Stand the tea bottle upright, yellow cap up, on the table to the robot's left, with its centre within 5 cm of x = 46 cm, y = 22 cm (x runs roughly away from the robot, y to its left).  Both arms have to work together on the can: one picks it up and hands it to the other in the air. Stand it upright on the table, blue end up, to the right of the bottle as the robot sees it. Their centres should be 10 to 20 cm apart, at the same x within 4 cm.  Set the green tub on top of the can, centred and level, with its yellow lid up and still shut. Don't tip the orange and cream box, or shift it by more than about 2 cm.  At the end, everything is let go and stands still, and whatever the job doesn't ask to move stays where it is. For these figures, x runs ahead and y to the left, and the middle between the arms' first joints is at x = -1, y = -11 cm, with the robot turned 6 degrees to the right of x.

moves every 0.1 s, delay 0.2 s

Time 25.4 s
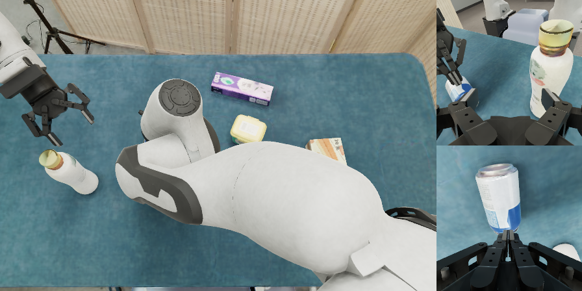C569 R457688327466593516462502407001e536572237 L416674324555553436419514443085e378611253

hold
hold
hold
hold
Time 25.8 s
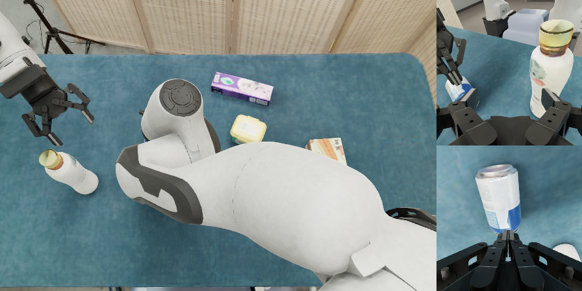C569 R457688327466593516462502408001e536572237 L416674324555553436419514443085e378611253

R502499500500499498540 L499499501
R504498500499498496540 L497498502
R509494500497496491540 L491491510
R513490501496495486540 L485485518
R514485503495494482540 L487478523498497500500
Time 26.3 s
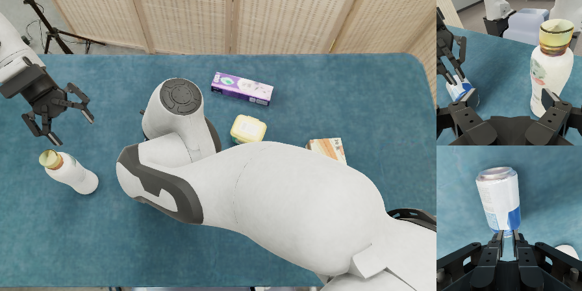C569 R459688326468594514462501407017e536571236 L416673324555553436420515442085e379612254

R515483505495494481540 L492474526497495501500
R515486506494495480540 L508475524495489501500
R517491507495495480538 L523476520493484501500
R514499508496497484530 L534477515492481501500
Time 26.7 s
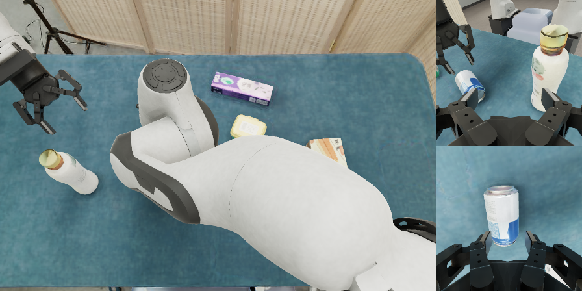C569 R464684324482598506470500405051e534570234 L413668331557554439422513439085e383614258

R509505509498498488521 L535479512493481501500
R505509509499500491513 L530482505494485501500
R501511510500500494500 L524483500495487501500
R498511510501501496500 L519484496495489501500
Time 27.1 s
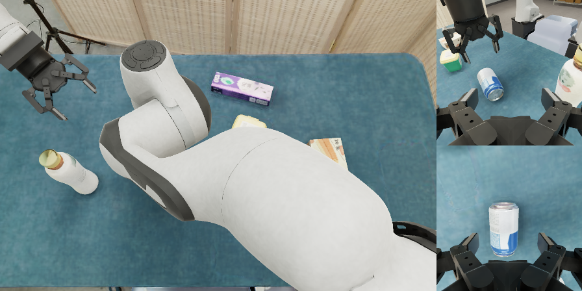C569 R469681324496600500475499403082e533569233 L422663339567552447435508425085e384613258

R496509511502501497500 L516486495496491501500
R495508510502501497500 L514487493496493501500
R495507510502501498500 L512489493497494502500
R495507510502501498500 L511491493497495502500
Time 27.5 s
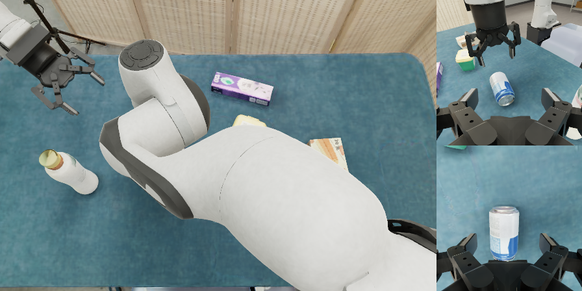C569 R470682324498600499475498403085e532570234 L428660341573550453444505417085e381611255

R496507509 L510491493498496501500e490487487
R497506506 L509491493498496501500e490488487
R498503504 L509491493498495501500
L507494493498496501500
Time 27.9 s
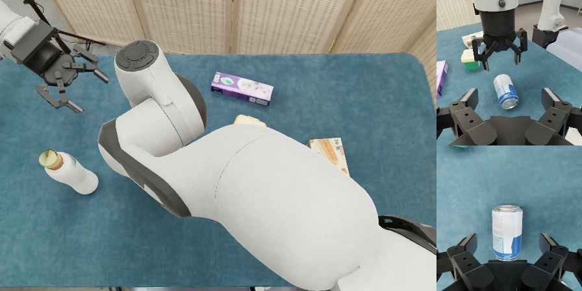C569 R469683326500600500475500403085e531572235 L431659342575550456448503415085e379609254

R500498500 L504496492
R501497499 L503497491
R501498498 L502496491
R501498498 L501496491
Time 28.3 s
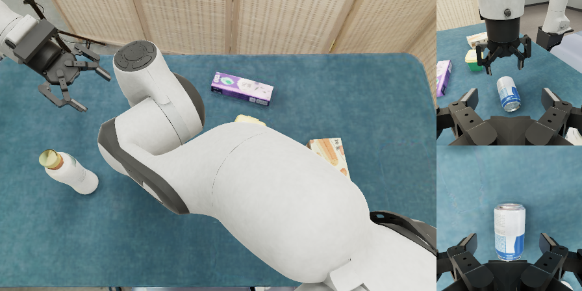C569 R469684327500600501475501403085e530573236 L433658342576550458451501413085e378609252

R501499498 L501495492
R501498498 L500496492
R501498498 L500497494
R501498498 L500500496
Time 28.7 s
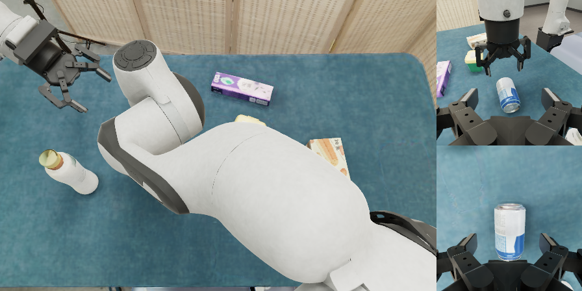C569 R469684327500600500474500403085e530573236 L433657341576549458452501412085e377608251

R501498498 L500502499
R501498498 L500503500
R501499498 L500502502
R501499498 L500501502
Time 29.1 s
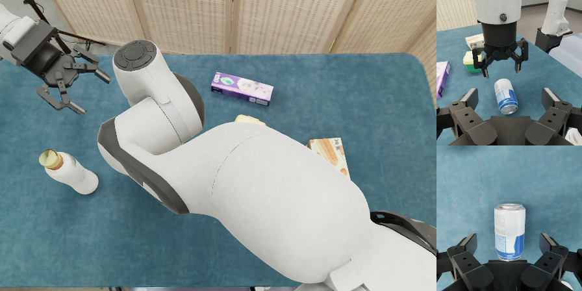C569 R469684327500600500474500403085e530573236 L433656340576550458452500412085e377606250

R501500498 L500501502
R501500498 L500500502
R501501498 L500500502
R501501498 L500500502
L500500502
L500500502
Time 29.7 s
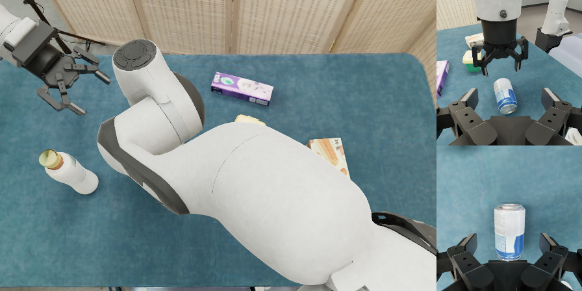C569 R469684327500600500475500403085e531573236 L433657339576550458452500412085e377606250

L500500502
L500500502
hold
hold
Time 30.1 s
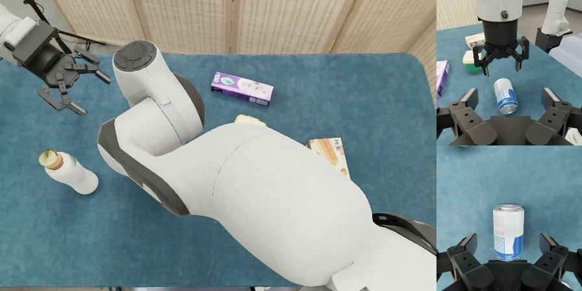C569 R469684326500600500475500403085e531572236 L433657340576550458452500412085e377606250

hold
hold
hold
hold
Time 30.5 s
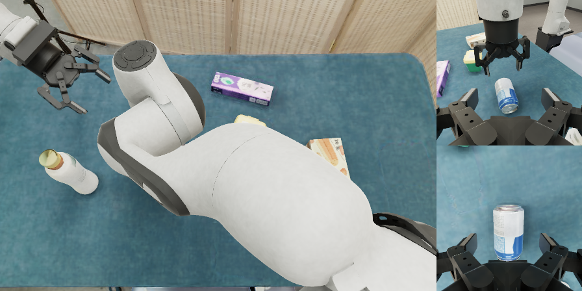C569 R469684326500600500475500403085e531572236 L433657340576550459452500412085e377606250

hold
R499515501
R499530501
R499544501
R498544502
R497549504
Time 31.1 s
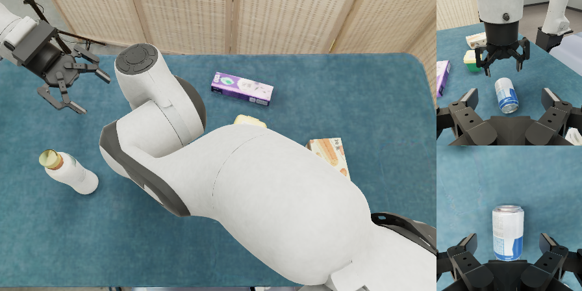C569 R470686326500600500475500403085e530573236 L433657340576550459452501412085e377606250

R496550505
R496545506
R496538506
R495531507
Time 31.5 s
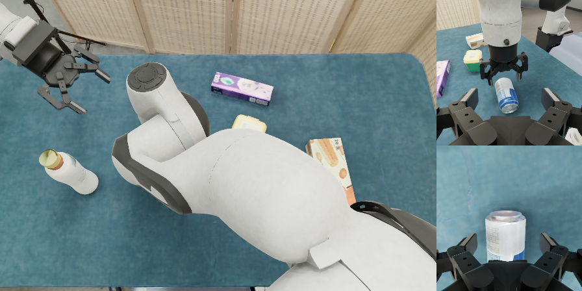C569 R470699325499600499474499403085e529578240 L433657340576550459452501412085e377606250

R495520508
R495512508
R495507509
R495505509
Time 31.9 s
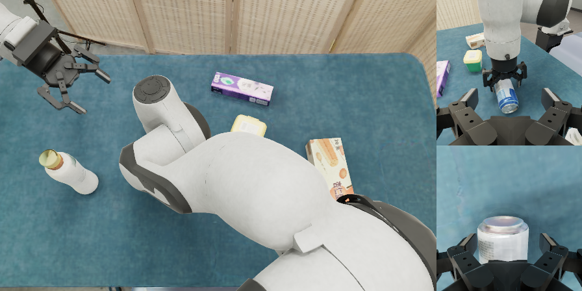C569 R470707324499600499475499403085e528581242 L433657340576550458452501412085e377606250

R495505509501500499460
R495505509501500499460
R495505508501501499460
R496505505501501499460
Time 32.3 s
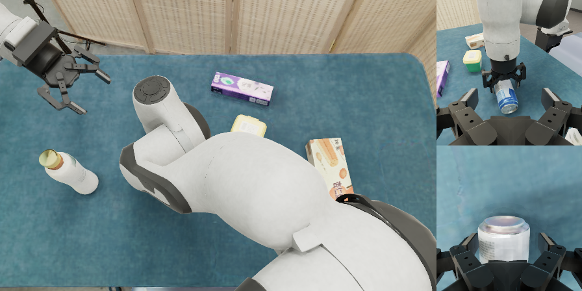C569 R470707325499600500475499403076e528582242 L433657340576550458452500413085e377606250

R498504502500501499460
R499504500499500499460
R500504499499500500460
R501504499499500500460
